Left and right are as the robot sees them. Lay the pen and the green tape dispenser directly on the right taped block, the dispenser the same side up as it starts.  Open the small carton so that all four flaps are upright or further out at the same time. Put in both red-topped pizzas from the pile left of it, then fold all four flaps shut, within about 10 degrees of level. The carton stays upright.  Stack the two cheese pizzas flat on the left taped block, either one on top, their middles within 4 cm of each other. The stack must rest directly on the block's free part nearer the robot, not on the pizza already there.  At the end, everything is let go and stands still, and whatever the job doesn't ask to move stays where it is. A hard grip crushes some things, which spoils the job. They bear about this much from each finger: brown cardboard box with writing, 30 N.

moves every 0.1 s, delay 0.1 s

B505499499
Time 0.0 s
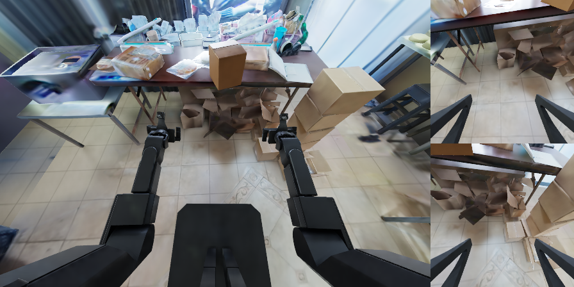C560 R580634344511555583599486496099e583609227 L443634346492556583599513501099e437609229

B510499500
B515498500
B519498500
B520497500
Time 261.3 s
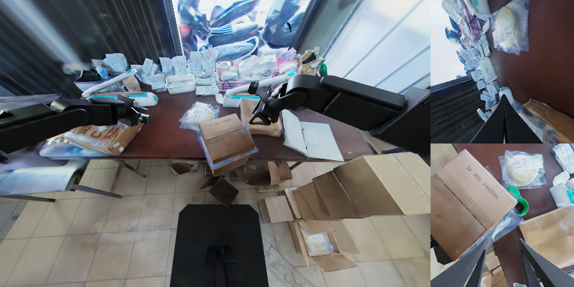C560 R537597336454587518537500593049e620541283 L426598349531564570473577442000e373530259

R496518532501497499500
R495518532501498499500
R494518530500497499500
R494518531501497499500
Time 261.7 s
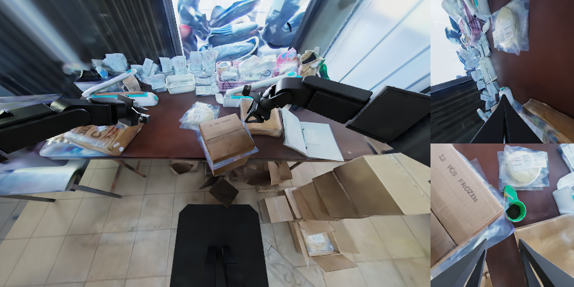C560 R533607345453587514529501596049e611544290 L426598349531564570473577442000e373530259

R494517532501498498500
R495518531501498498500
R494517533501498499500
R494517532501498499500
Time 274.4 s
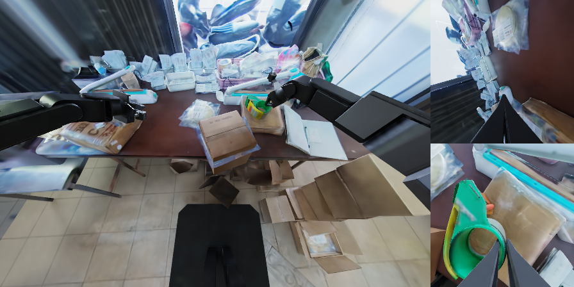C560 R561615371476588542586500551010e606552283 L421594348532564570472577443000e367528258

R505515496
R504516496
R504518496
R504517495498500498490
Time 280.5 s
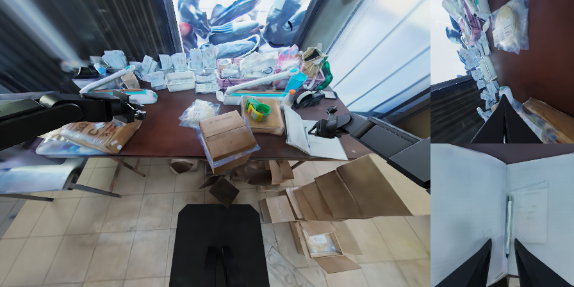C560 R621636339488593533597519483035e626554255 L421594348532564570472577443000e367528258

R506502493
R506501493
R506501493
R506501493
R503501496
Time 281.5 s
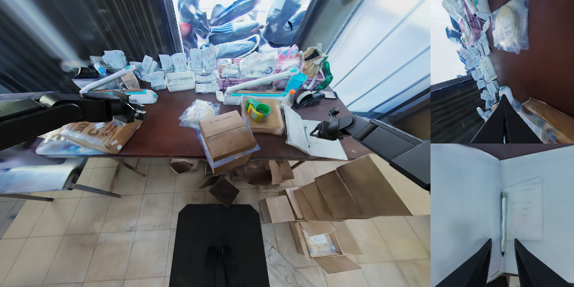C560 R623637338488593534596519481032e626554254 L421594348532564570472577443000e367528258

R498520505499502500491
R495514506
R497510506
R500508506
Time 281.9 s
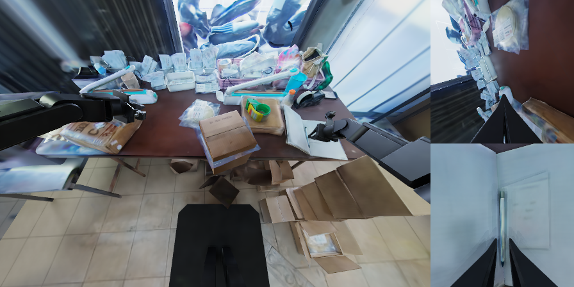C560 R623643338488593534596520479018e624557256 L421594348532564570472577443000e367528258

R498507507
R496503507
R495502508
R496504508
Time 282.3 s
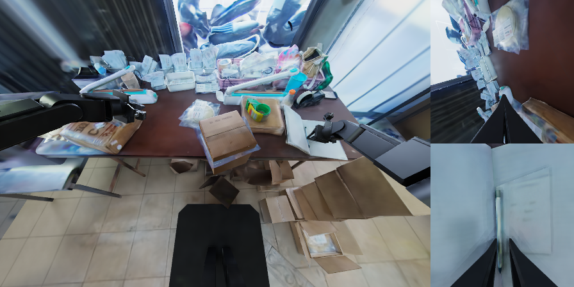C560 R623646339488593534596520478018e622559258 L421594348532564570472577443000e367528258

R495506508
R495508506
R494507504
R493507502
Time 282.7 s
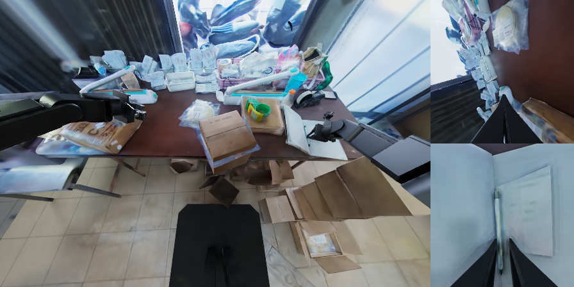C560 R624646341488593535596520479018e621559259 L421594348532564570472577443000e367528258

R493506502
R493506502
R493506501
R493506501
R493506501
R492506501
R493506501499498499495
R493506501499498499495
R492506501499499499492
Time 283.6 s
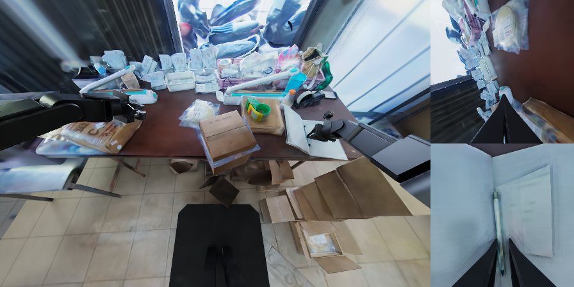C560 R624646341488593535596520479014e621559260 L421594348532564570472577443000e367528258

R492506501498499499493
R490505501499497500495
R489505502499498501495
R490505501499498500495
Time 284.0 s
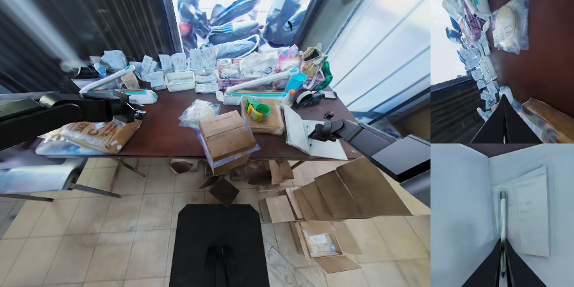C560 R625646341489593535596519478006e621559260 L421594348532564570472577443000e367528258

R490505501499498500495
R490505501499498500505
R490505501
R490505501
R490505501
R490504501
R490504501
R490504501
R490504501
R492491496
R494478491
R497467487
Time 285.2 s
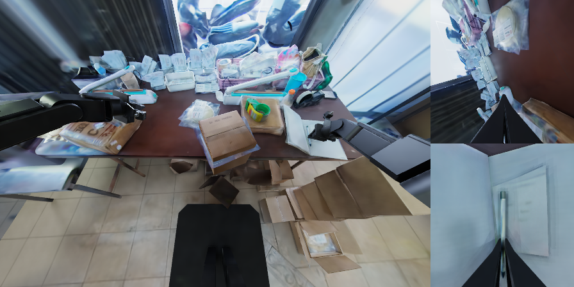C560 R622645340488594533596519479006e623557258 L421594348532564570472577443000e367528257

R507460487
R504457491
R498459493
R488462498
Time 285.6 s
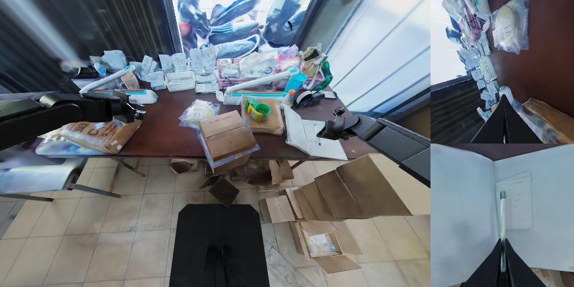C560 R625633335490594533596518478006e629551251 L421594348532564570472577443000e367528257

R484463503
R475469513502498500500
R470473521503497500500
R467477528503497500500
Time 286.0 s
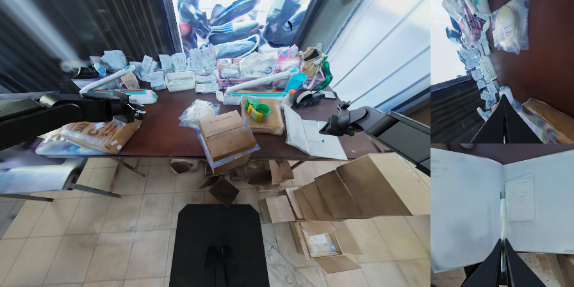C560 R620622336491594532596517478006e631548250 L421594348532564570472577443000e367528257

R462485529502497500500
R461491528502496500500
R463491527502496500500
R467492527
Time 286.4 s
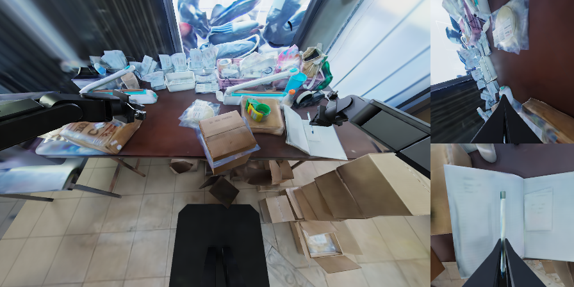C560 R608620344490594532597517480006e627550257 L421594348532564570472577443000e367528258

R469494527501499499500
R471497527
R473499527501499499500
R474500527
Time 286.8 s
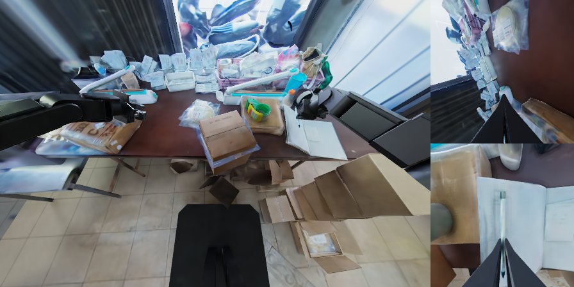C560 R594620355489594532597517483006e619554267 L421594348532564570472577443000e367528258

R475501526501500498500
R475501526
R474500526
R477499525501500499500
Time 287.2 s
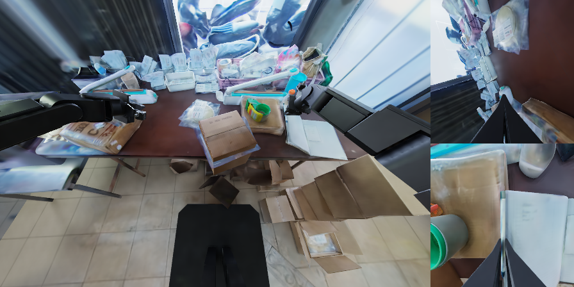C560 R584622362490594532597516484006e611556275 L421594348532564570472577443000e367528258

R482498523
R487498519500500498500
R492501515
R495503512501500497500
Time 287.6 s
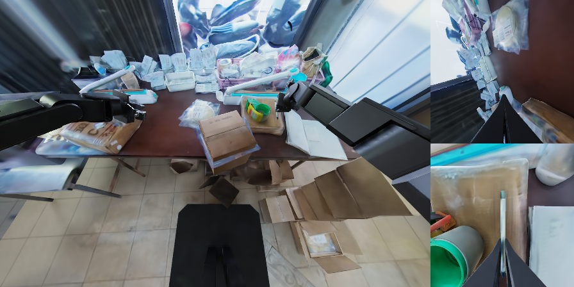C560 R576624369490594531598515484006e603557283 L421594348532564570472577443000e367528258

R498504509501501497500
R499501507
R500500506501500498500
R501500506
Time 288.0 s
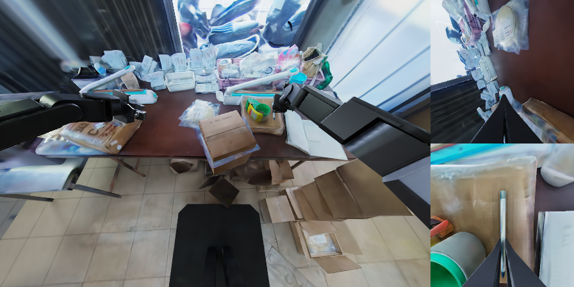C560 R575627370492595532598513484006e600558285 L421594348532564570472577443000e367528258

R501501505500500498500
R500502504
R500501504501500498500
R501500503
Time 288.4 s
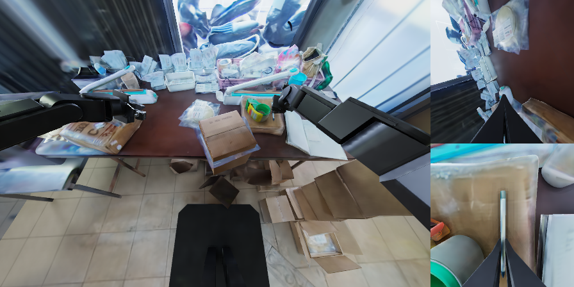C560 R575629371493595532598512484006e599558286 L421594348532564570472577443000e367528258

R501499502
R501499502
R501499502
R501500502
hold
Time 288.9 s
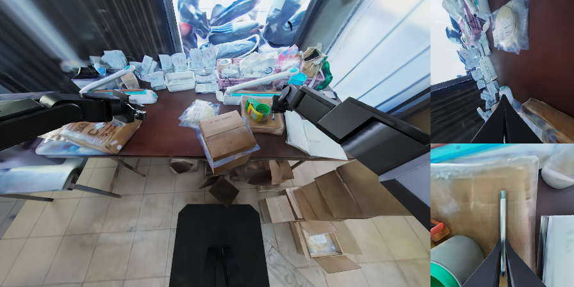C560 R575629372494595532598512484006e598558286 L421594348532564570472577443000e367528258

hold
hold
hold
R501499500500500499515 L509504506500500500540
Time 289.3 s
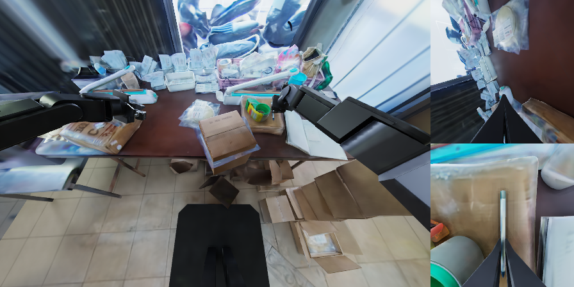C560 R575629372494595532598512484006e598558286 L421594348532564570472577443000e367529258

R501499500500500499515 L517509511501500499540
R501499500500500499511 L528513515502501498540
R503499500 L528516515501501499532
R503485500500500500500 L525520512500501499519
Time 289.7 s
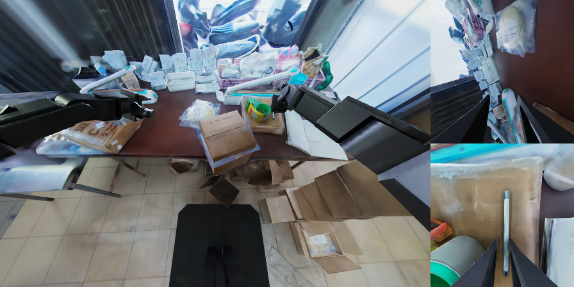C560 R574629372494595532598511485018e598558286 L429596353533561572473579445054e370533263

R503472500500501501500 L523519513501501499508
R501461499502499503500 L523521512
R498452501504498504500 L524521512500501500500
R494456493506496502500 L525519512
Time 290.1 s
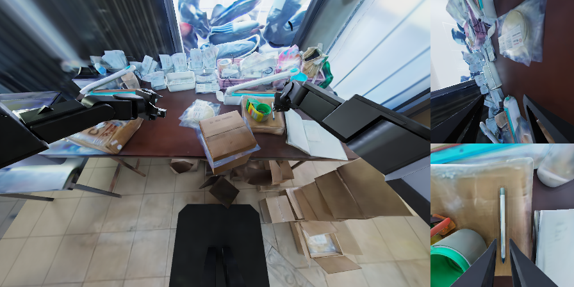C560 R576621369494595529598511483019e603556284 L437601359534558573474581448061e376538271

R489460486508493501500 L524521511500501499500
R486468476508490500500 L524520512
R487478469507490500500 L523522511500500499500
R487483466506491500500 L525520512
